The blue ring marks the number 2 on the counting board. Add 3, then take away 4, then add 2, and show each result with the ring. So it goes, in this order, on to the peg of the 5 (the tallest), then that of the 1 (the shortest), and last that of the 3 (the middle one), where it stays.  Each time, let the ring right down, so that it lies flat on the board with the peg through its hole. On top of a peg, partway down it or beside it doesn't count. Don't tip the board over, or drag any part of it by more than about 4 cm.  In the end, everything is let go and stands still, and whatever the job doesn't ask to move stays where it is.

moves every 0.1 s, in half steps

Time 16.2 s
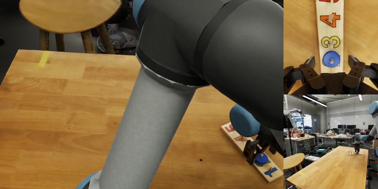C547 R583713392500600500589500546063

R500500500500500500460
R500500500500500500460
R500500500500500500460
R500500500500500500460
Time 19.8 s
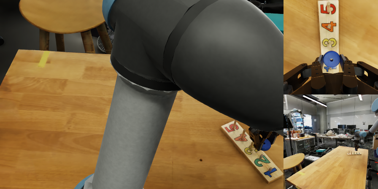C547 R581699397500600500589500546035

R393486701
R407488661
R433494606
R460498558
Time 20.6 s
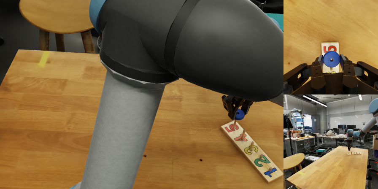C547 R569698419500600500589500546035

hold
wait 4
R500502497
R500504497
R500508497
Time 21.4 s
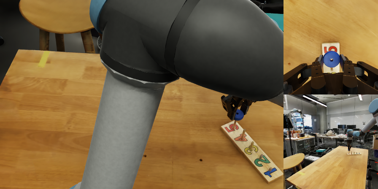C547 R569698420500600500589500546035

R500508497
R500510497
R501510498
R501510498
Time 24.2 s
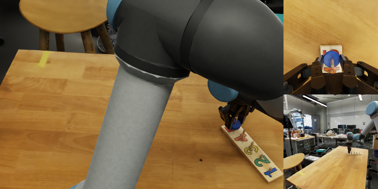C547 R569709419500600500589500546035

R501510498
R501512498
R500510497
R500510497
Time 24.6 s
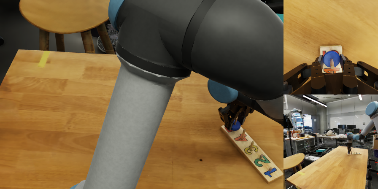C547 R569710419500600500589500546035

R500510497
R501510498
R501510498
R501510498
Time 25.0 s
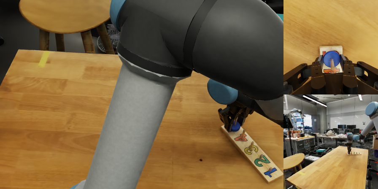C547 R569711419500600500589500546035

R501508498
R501508498
R501508498
R501508498
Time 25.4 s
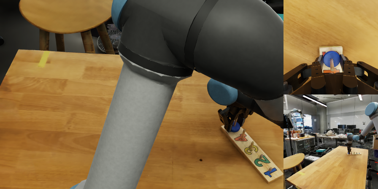C547 R569712420500600500589500546035

R501506498
R501504498
R500504497
R500502497500500500514
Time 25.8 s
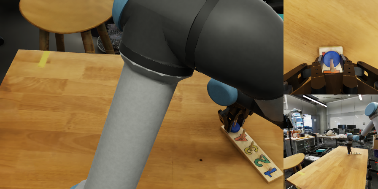C547 R569712420500600500589500546035

R500502497500500500514
R501502498500500500514
R501500498500500500514
R501500498500500500511
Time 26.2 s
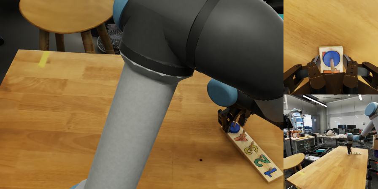C547 R569712419500600500589500546049

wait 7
R499500502
R499502502
hold
hold
hold
hold
R500502500500500500460
R500502500500500500460
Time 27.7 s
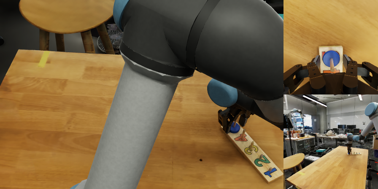C547 R569713419500600500589500546049

R500502500500500500460
hold
R500500500500500500465
R498498499500500500465
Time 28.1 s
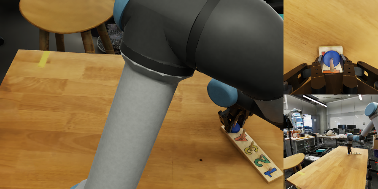C547 R569713419500600500589500546035

R498498499500500500465
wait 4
R500488500
R502478501
R502454501
R502432501
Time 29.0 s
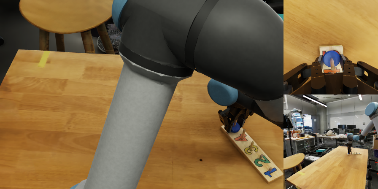C547 R569711419500600500589500546035

R503414503
R502402501
R502410501
R502422501
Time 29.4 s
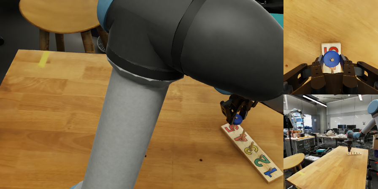C547 R569701419500600500589500546035

R502444501
R503462503
R503476503
R503482503
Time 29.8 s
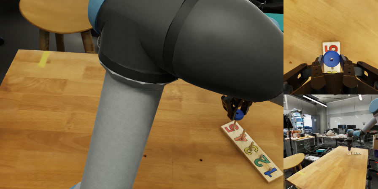C547 R568697419500600500589500546035

R503486503
R503488503
R503490503
R503494503
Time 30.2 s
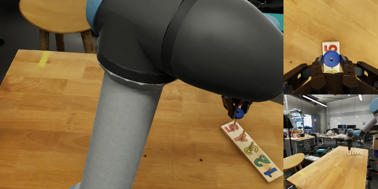C547 R569696419500600500589500546035

R502496501
hold
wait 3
R516510479
R552528426
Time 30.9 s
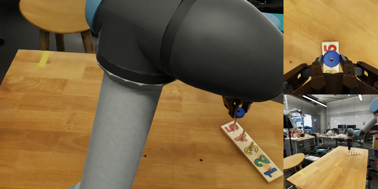C547 R569695419500600500589500546035

R591550357
R617568294
R596558321
R584558310
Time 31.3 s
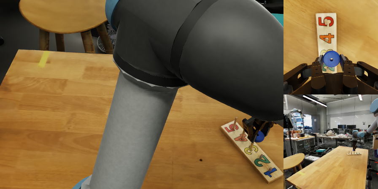C547 R581702400500600500589500546035

R559548342
R539534385
R522522426
R510512458
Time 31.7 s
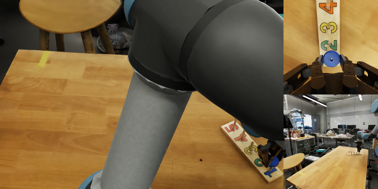C547 R587706385500600500589500546035

R503508479
R501504490
R500502494
hold
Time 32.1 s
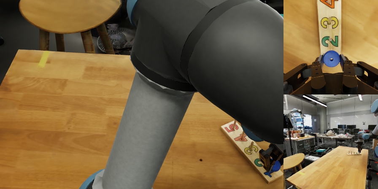C547 R588707382500600500589500546035

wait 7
R499504502
R497506500
R497510500
R497512500
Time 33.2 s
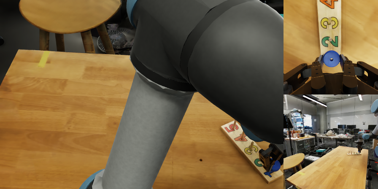C547 R588707383500600501589499546035

R498514499
R497516497
R497516497
R497516497
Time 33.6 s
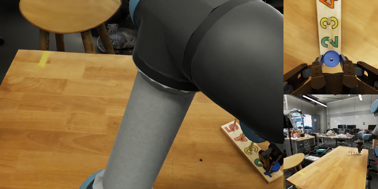C547 R588708383501600501589499546035

R497514497
R497514497
R497514497
R495516496
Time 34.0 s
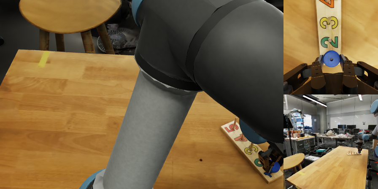C547 R588709383501600501589499546035

R495514496
R495514496
R495514496
R495514496
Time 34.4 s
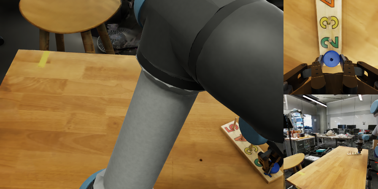C547 R588710383501600501589499546035

R497514497
R497514497
R497514497
R497514497
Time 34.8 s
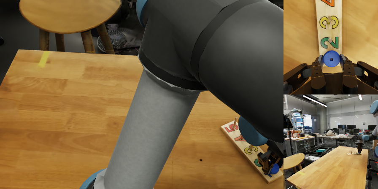C547 R588711383501600501589499546035

R497514497
R497512497
R497512497
R497510497
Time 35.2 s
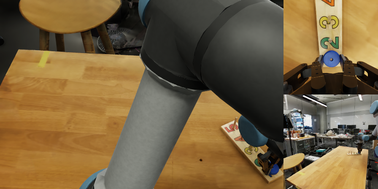C547 R588711383501600501589499546035

R497508497
R495508496499500502514
R495508496499500502514
R497506497499500502514
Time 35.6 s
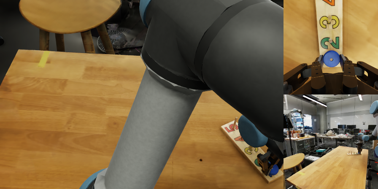C547 R588712383500600500589499546037

R497504497499500502514
R498502499499500502511
hold
hold
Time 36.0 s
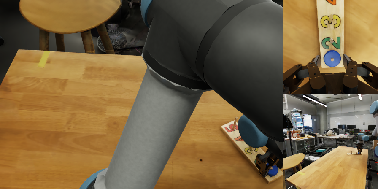C547 R587713382500600500589500546049

hold
hold
hold
hold
hold
R502500501
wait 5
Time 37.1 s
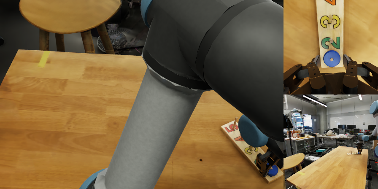C547 R587712382500600500589500546049

R500502500500500500460
R498502499500500500460
R498502499500500500460
hold
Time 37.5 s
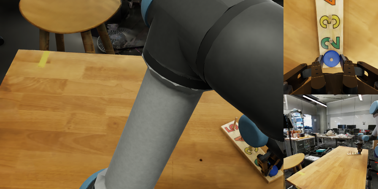C547 R588712383500600500589500546035

R498502499500500500465
R497500497500500500465
R497500497500500500465
hold
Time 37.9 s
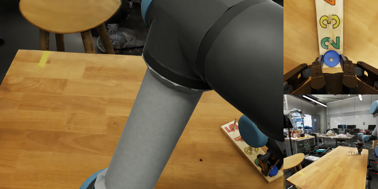C547 R588712383500600500589500546035

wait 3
R498492499
R500482500
R500470500
R502458501
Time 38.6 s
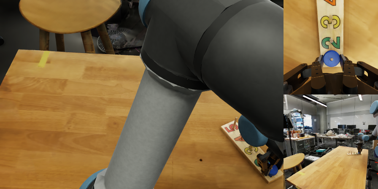C547 R587711382500600500589500546035

R502454501
R502454501
R502464501
R503474503
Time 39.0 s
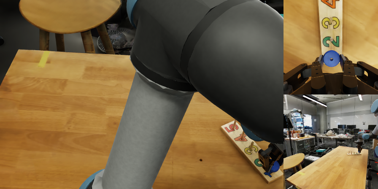C547 R587707382499600500589501546035

R503482503
R503488503
R504490501
R504492501
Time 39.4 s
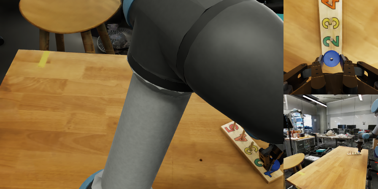C547 R587706382500600500589501546035

R504494501
R502496501
R502498501
hold
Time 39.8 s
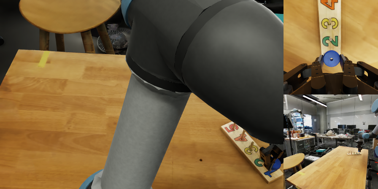C547 R588705383500600500589500546035

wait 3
R483498538
R448492608
R424490644
R432492626
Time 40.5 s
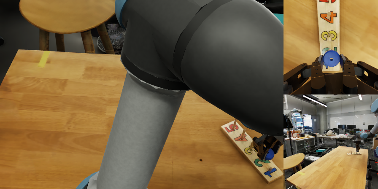C547 R583704392500600500589500546035

R448496590
R469500550
R483502525
R492504509
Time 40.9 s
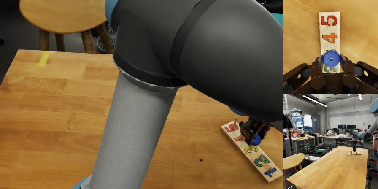C547 R578703401500600500589500546035

hold
R504502493
R506502490
R506500490
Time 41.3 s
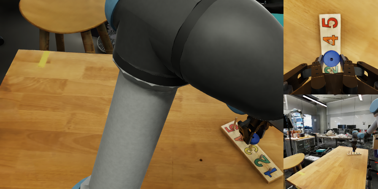C547 R578703402500600500589500546035

R506500490
R504500493
R502498494
R501498498
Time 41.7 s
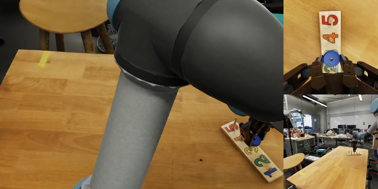C547 R578704401500600500589500546035

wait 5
R499502502
R499506502
R497508500
R497510500
R497512500
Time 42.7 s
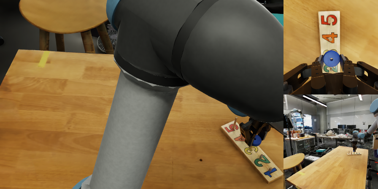C547 R578704401500600500589500546035

R497512500
R496514499
R496514499
R496514499
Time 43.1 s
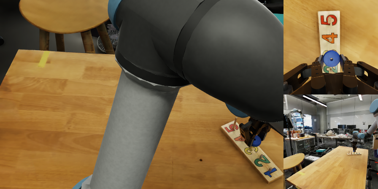C547 R579704401500600500589499546035

R496514499
R496516499
R496518499
R496520499
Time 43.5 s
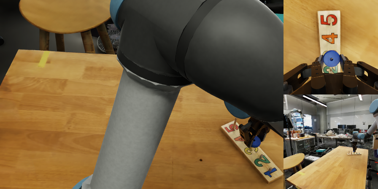C547 R578705401501600500589499546035

R497522497
R497522497
R497522497
R497518497
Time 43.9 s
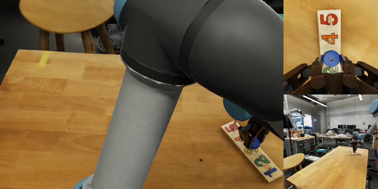C547 R578707401501600500589499546035

R497518497
R497516497
R497516497
R497514497
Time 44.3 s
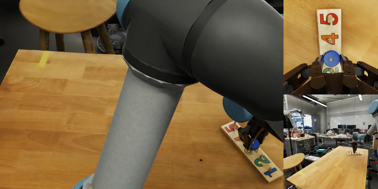C547 R578708401501600500589499546035

R497514497
R497514497
R497514497
R497514497
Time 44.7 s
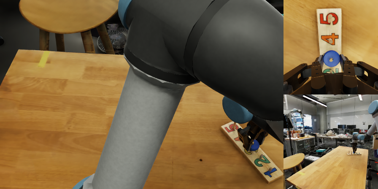C547 R578709401501600500589499546035

R497514497
R497514497
R497514497
R497514497
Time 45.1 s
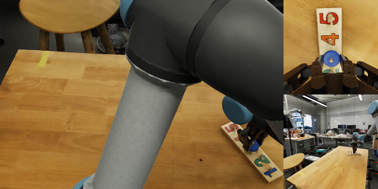C547 R578710401501600500589499546035

R497514497
R497514497
R498512499
R498512499
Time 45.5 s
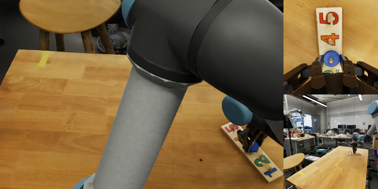C547 R578711401500600500589499546035

R498510499
R498508499
R498506499499498502514
R498506499499498502514
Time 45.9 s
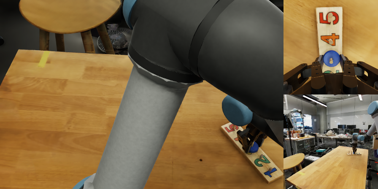C547 R578712401500600500589500546035

R498506499499498502514
R498504499500500500514
R500502500500500500511
hold
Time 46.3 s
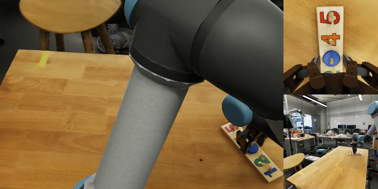C547 R578712401500600500589500546049

hold
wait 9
R498484499500500500536
R498470499500500500536
R498436499500500500536
